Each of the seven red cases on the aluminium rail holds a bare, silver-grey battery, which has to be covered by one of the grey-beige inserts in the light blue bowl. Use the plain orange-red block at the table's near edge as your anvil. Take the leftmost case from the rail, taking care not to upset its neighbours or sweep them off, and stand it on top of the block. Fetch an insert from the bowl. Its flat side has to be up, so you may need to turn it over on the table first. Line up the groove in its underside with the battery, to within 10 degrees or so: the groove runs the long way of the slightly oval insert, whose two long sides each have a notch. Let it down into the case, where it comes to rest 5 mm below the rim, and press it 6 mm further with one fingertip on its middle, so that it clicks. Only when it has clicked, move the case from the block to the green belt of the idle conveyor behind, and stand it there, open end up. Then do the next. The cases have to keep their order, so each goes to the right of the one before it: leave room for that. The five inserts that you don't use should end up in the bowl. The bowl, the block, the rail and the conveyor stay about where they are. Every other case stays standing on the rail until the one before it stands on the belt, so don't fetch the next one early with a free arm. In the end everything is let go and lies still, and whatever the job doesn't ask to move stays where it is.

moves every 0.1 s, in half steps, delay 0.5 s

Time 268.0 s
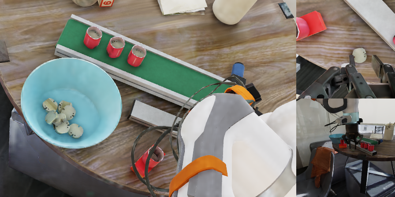C557 R584672311494599513589500546036e523574207

R496496499
R496494499
R496494499
R496496499
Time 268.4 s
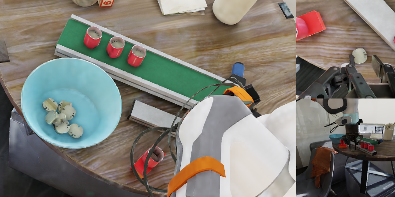C557 R584674311494599513589499546036e523574207

R497498500
hold
hold
hold
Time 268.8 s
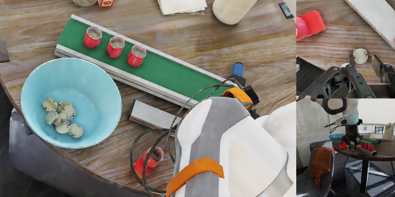C557 R584673310494599513589499546036e523574206

hold
hold
hold
R500506500
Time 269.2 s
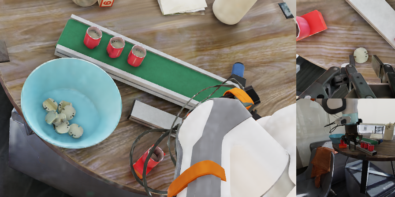C557 R584673310494599514589499545036e523574206

R500512503
R499518504
R501516504
R503514506
R506510506
R506508506
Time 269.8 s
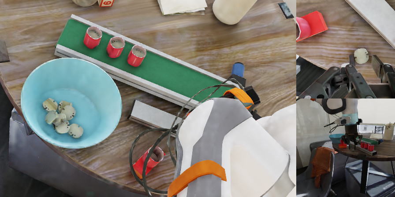C557 R583673310493599514589500545036e523574206

R506506506
R506506506
R504504504
R504502504
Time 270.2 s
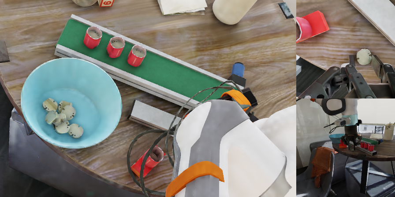C557 R583674310493599514589500545036e523574206

R503500503
R503498503
R503496503
R503496503
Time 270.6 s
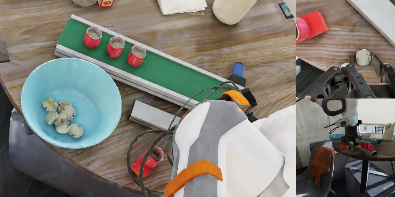C557 R583675310494599514589499545036e523574206

hold
hold
hold
hold
